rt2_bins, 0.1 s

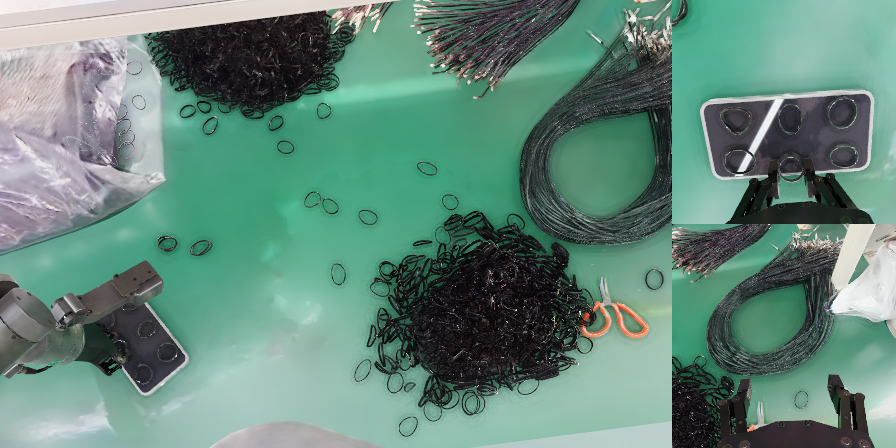R 471 -332 213, 78 20 -59, 26 -97 2, 72. L 158 377 28, 13 -7 -99, -52 -86 0, 23. Camera 123 37 896, 33 10 -94, 30 -95 0

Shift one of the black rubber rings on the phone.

0 128 128 128 128 128 128 0 129 127 127 128 128 128 212
